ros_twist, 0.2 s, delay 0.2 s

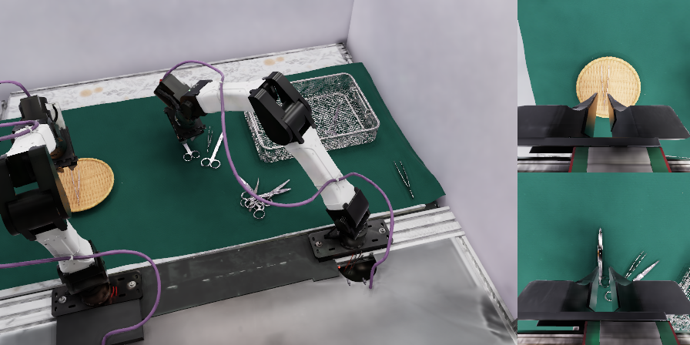R 412 40 33, 54 14 -83, 27 -96 1, 20. L 331 355 91, 55 7 -83, 12 -99 -1, 21. Camera -510 49 1008, 60 -14 -78, -23 -97 0

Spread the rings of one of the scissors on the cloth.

right_twist: {linear: {x: -0.068, y: -0.049, z: -0.032}, angular: {x: -0.11, y: 0.08, z: 0.38}}
right_gripper: {position: 0.020}
left_twist: {linear: {x: 0.004, y: -0.100, z: -0.013}, angular: {x: -0.01, y: -0.25, z: -0.53}}
left_gripper: {position: 0.021}
